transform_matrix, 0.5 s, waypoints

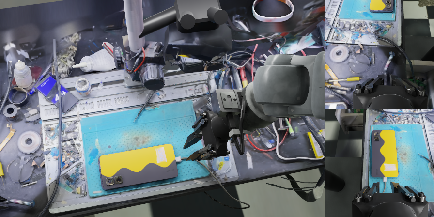R 394 -103 50, -1 46 -89, 100 2 0, 28. L 357 291 13, 4 -49 -87, -100 -7 0, 16. Camera 111 -2 955, 40 -6 -92, -16 -99 0
right matrix: -0.018 1.000 -0.011 0.394 0.890 0.021 0.456 -0.103 0.456 -0.001 -0.890 0.050; gripper: 0.028
left matrix: 0.064 -0.997 0.038 0.357 -0.867 -0.074 -0.494 0.291 0.495 -0.001 -0.869 0.013; gripper: 0.016

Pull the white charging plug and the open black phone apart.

right matrix: -0.020 1.000 -0.011 0.394 0.890 0.023 0.456 -0.103 0.456 0.000 -0.890 0.049; gripper: 0.027
left matrix: 0.067 -0.997 0.031 0.356 -0.866 -0.074 -0.494 0.289 0.495 0.006 -0.869 0.006; gripper: 0.027
